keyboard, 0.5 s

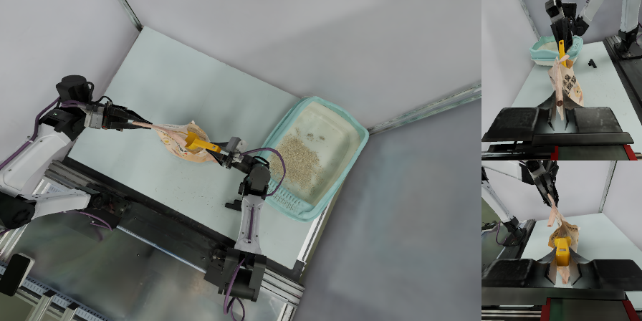R -93 663 119, -88 -7 47, 46 10 88, 21. L -301 642 189, 96 5 -27, -28 25 -93, 10. Camera 907, 1 99 11, 100 -1 0

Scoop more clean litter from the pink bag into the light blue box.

R> x21 L> x10
